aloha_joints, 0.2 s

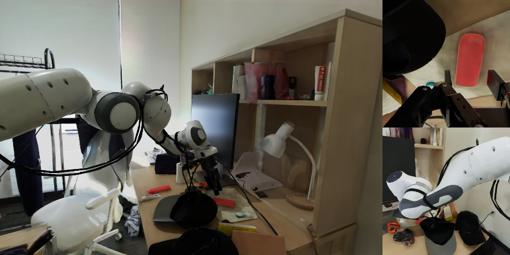R joints 12 67 5 -55 -37 121 91, 785 117 63, 17 -41 -90, 83 55 -10, 51. Camera 225 -489 483, 55 82 -15, 83 -55 2
[0.217, 1.165, 0.090, -0.967, -0.651, 2.107, 1.581, 0.58]

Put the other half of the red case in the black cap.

[0.215, 1.174, 0.088, -0.960, -0.659, 2.111, 1.583, 0.58]
